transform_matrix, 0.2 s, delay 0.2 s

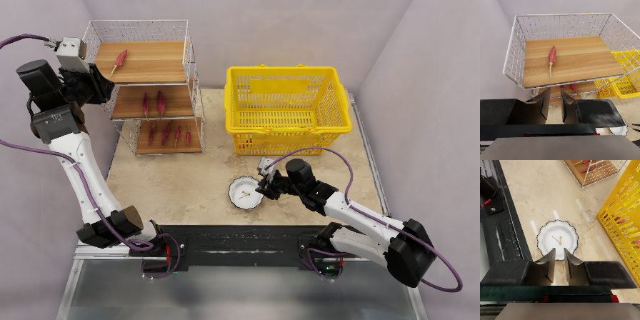R 188 -58 122, 33 81 -49, 93 -38 -1, 21. L 364 391 443, 96 -13 -26, -12 -99 4, 22. Camera -162 17 957, 48 -1 -88, 0 -100 1
right matrix: 0.191 0.926 0.326 0.188 0.453 -0.378 0.807 -0.058 0.871 -0.007 -0.492 0.122; gripper: 0.021
left matrix: 0.265 -0.120 0.957 0.364 0.009 -0.992 -0.127 0.391 0.964 0.042 -0.262 0.443; gripper: 0.022

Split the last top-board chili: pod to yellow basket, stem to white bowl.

right matrix: 0.191 0.926 0.325 0.188 0.453 -0.377 0.808 -0.058 0.871 -0.007 -0.492 0.122; gripper: 0.022
left matrix: 0.214 -0.111 0.971 0.368 -0.005 -0.994 -0.113 0.406 0.977 0.019 -0.213 0.458
